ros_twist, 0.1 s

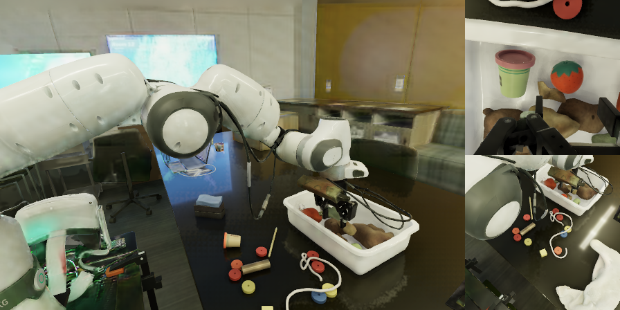R 802 49 98, 9 1 -100, -14 99 -1, 62. Camera 261 -432 555, 36 88 -30, 92 -40 -7

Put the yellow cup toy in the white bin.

twist: {linear: {x: -0.104, y: 0.055, z: 0.111}, angular: {x: -0.01, y: 0.02, z: -0.26}}
gripper: {position: 0.062}
